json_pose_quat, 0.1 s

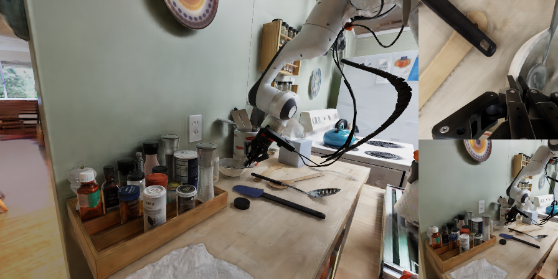R 531 -4 50, 33 38 -87, 56 66 50, 6. Camera 126 686 331, 66 -72 -22, -73 -68 4
{"arm": {"position": [0.531, -0.004, 0.050], "rotation": [0.092, 0.333, 0.906, 0.243], "gripper": 0.006}}

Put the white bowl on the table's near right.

{"arm": {"position": [0.515, -0.008, 0.090], "rotation": [0.087, 0.335, 0.906, 0.245], "gripper": 0.000}}
